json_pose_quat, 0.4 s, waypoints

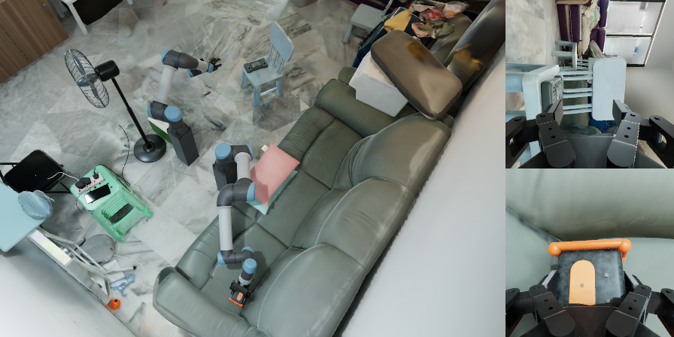R -650 -953 513, -57 -13 -81, -21 98 -2, 74. L 759 502 428, 92 -40 0, 0 0 100, 59. Camera -780 -1187 2771, 34 29 -89, 64 -77 0
{"right": {"position": [-0.650, -0.953, 0.513], "rotation": [0.305, 0.096, -0.947, 0.039], "gripper": 0.074}, "left": {"position": [0.759, 0.502, 0.428], "rotation": [0.593, 0.591, 0.388, 0.387], "gripper": 0.059}}

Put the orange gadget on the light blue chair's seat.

{"right": {"position": [-0.549, -0.970, 0.604], "rotation": [0.296, 0.194, -0.933, 0.069], "gripper": 0.034}, "left": {"position": [0.759, 0.501, 0.428]}}
